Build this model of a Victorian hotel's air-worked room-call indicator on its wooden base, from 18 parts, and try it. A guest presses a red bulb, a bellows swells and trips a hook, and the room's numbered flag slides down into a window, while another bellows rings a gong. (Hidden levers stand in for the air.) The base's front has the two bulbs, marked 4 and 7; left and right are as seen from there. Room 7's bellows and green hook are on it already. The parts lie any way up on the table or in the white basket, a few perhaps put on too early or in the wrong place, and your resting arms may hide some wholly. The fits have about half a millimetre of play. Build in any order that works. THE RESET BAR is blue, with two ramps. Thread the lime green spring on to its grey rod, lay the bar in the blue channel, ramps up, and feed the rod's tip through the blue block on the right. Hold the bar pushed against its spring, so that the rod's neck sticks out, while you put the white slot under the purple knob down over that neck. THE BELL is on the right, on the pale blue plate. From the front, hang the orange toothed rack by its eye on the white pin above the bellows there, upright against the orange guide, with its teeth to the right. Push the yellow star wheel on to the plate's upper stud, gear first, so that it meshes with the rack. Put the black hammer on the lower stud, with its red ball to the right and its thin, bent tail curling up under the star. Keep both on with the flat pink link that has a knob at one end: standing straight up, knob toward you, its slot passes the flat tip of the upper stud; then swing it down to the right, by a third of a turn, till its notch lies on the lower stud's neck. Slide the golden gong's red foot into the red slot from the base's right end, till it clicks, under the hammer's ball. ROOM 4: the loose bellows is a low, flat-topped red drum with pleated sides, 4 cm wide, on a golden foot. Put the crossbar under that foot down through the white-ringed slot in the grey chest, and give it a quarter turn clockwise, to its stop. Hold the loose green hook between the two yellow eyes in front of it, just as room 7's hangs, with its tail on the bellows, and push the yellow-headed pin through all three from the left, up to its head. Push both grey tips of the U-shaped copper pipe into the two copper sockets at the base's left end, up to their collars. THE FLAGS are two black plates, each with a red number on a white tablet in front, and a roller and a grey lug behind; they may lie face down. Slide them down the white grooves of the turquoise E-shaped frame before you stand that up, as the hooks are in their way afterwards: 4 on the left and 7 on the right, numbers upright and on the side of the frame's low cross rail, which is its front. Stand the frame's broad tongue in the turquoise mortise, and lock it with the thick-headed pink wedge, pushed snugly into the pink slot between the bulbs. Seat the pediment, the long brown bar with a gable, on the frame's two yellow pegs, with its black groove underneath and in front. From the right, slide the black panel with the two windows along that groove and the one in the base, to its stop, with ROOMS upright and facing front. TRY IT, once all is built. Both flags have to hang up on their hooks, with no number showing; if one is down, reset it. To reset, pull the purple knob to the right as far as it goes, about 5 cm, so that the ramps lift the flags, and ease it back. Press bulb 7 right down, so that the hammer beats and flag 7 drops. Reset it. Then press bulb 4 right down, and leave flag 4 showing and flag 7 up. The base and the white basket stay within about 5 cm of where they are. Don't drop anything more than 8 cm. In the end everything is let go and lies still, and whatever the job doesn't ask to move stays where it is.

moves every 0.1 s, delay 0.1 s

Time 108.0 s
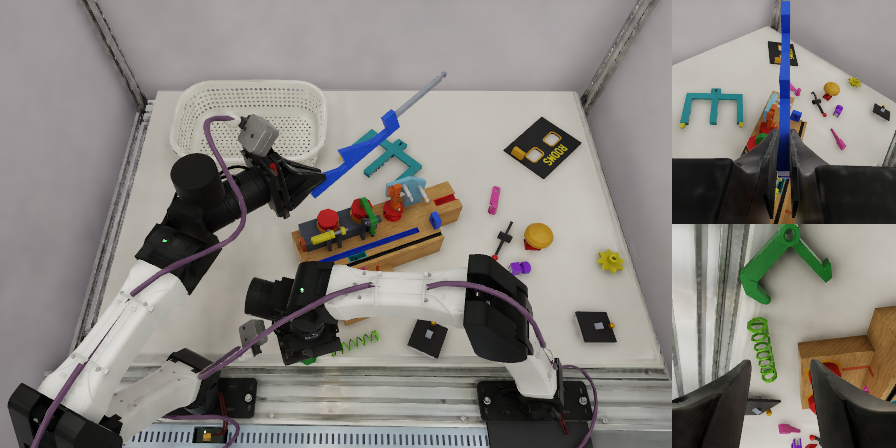C559 R492725325492600505469493595050 L493655369582502558557478420009

R525513491496495489500
R522510492496497491500
R521509492496498491500
R521509492496498491500
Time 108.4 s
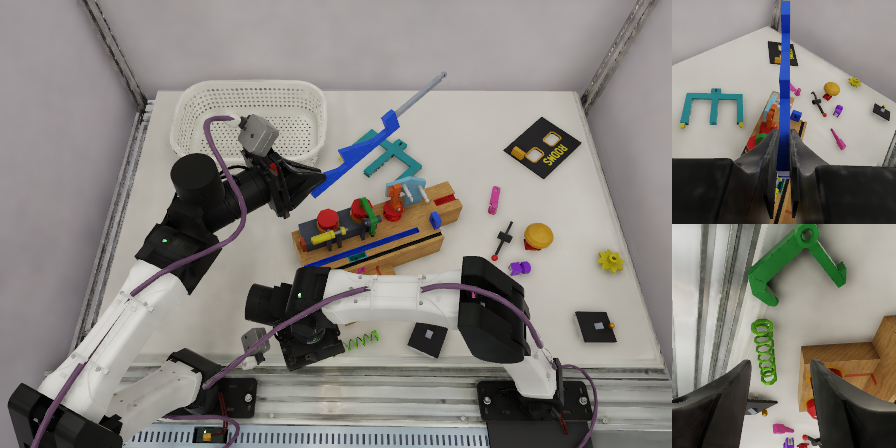C559 R493727324493600504467494594050 L493655369582502558557478420009

R520508492496498491500
R519507492496498492500
R515505493497499493500
R510503495498500496500
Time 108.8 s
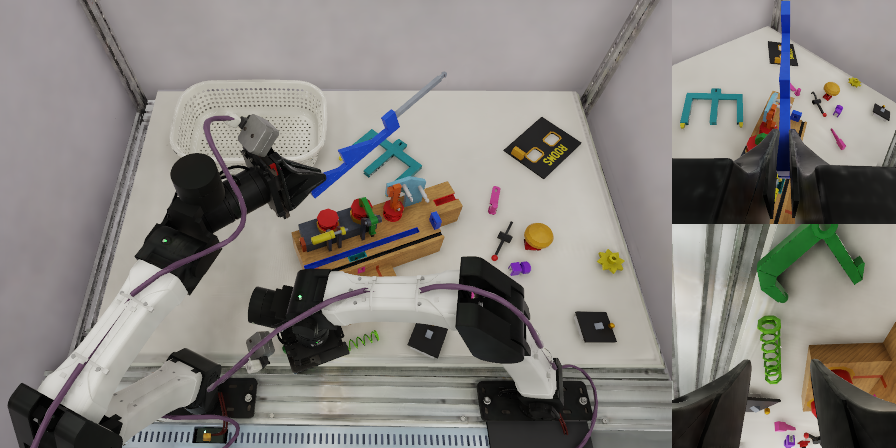C559 R496728323498600502465498594050 L493655369582502558557478420009

R505501497
R502500499
hold
hold
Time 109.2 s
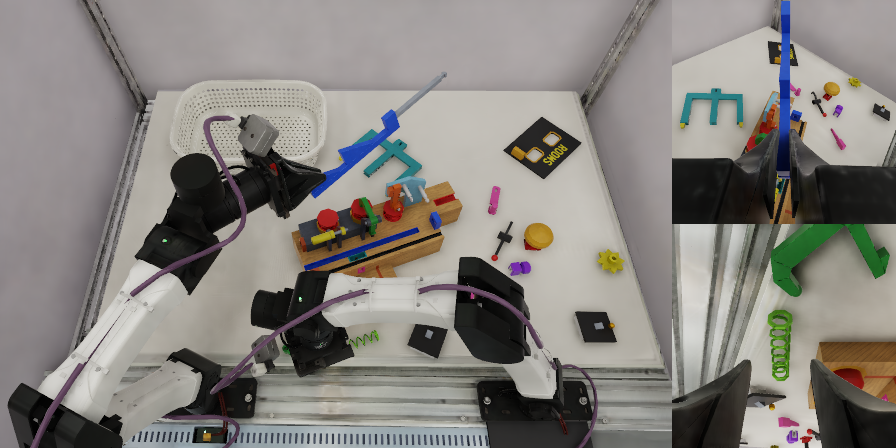C559 R498729322501600501465500594050 L493655369582502558557478420009

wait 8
R496508501501500502500
R493516501501500503500
R495522501501501503500
R496524500
R498524500501501501500
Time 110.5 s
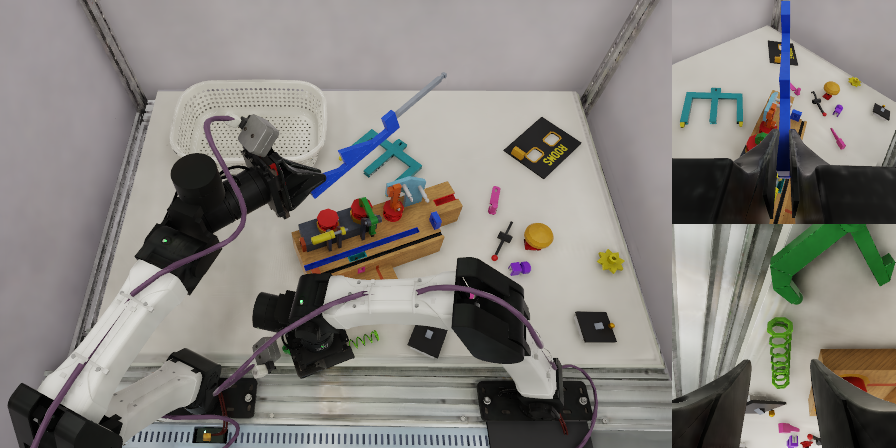C559 R498733322499600501465499594050 L493655369582502558557478421009

R498523500
R498518500
R499513500
R498508500
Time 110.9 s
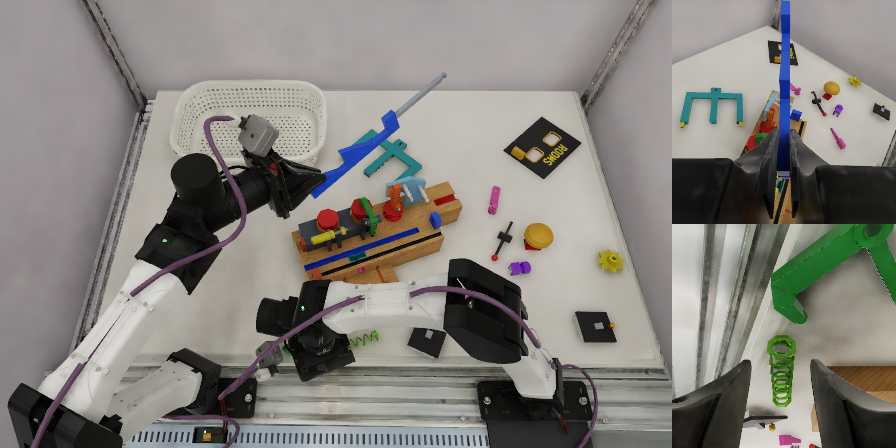C559 R498737322499600501465499594050 L493655369582502558557478421009

R498506500
R498505500
R499505500
R500505500
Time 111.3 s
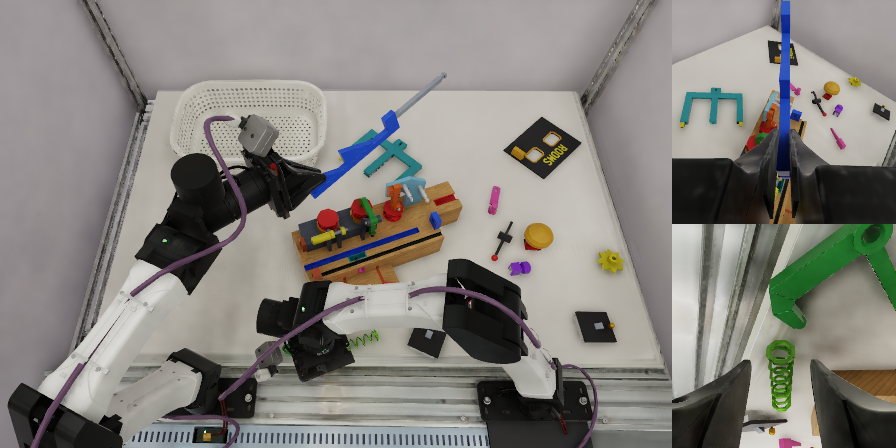C559 R498738322498600501465498594050 L493655369582502558557478421009

R500504500
R501503500
hold
hold
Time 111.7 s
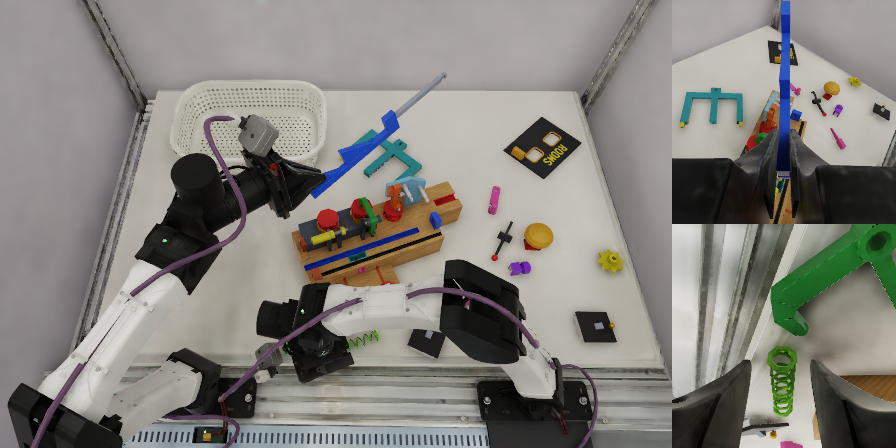C559 R498739322499600501466499594050 L493655369582502558557478421009

hold
hold
R500499501501500499460
R500499501501500500460
R500499501501500500470
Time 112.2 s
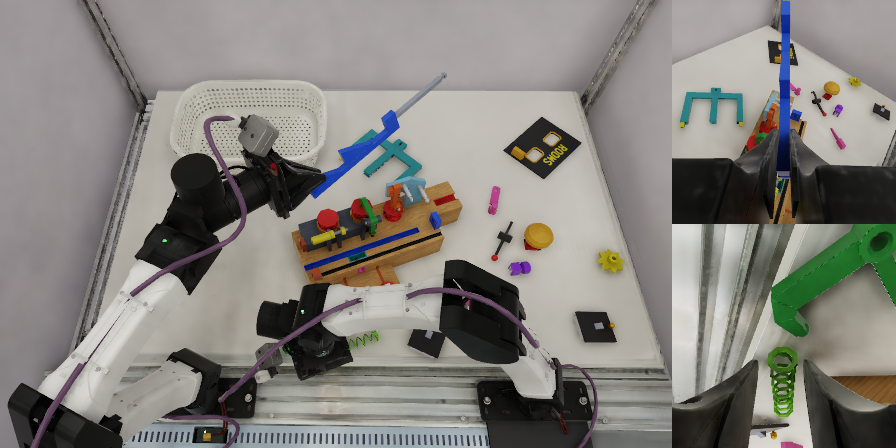C559 R498739322499600501466499594020 L493655369582502558557478421009

R500499501500500500488
R500499501500500500489
R500499501500500500489
hold
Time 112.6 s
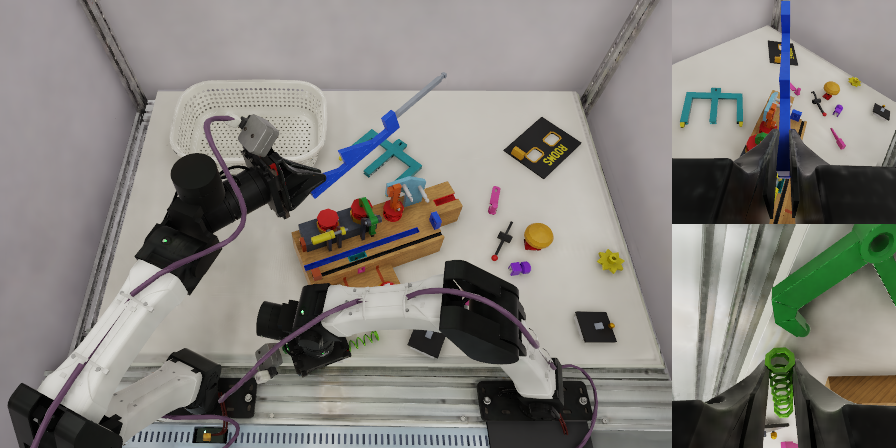C559 R498739322499600501466499594020 L493655369582502558557478421009

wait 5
L500495494501504503492
L500489488501508505492
L496478476513515507492
L493472465524521507492
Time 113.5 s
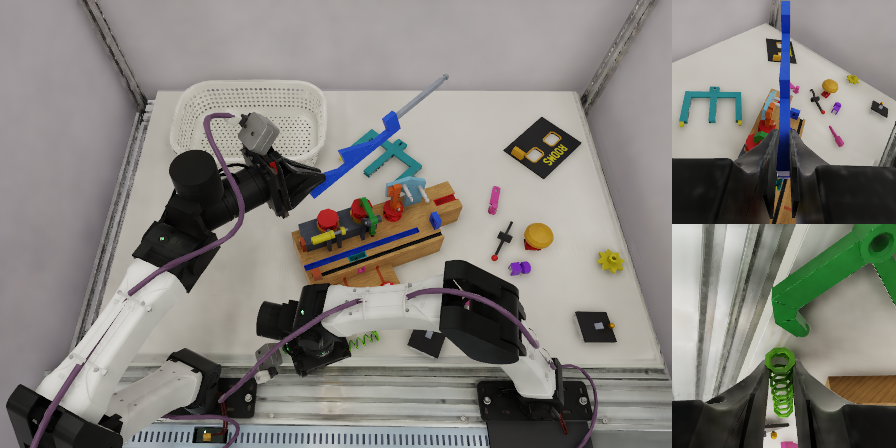C559 R498739322499600501466499594020 L492651367584503555554481418009

R500497501500500499490 L492507465526521507492
R502494500 L493538467524520507492
R503488501503499498490 L497570474519517507492
R503482502505498498490 L499584483515515507492
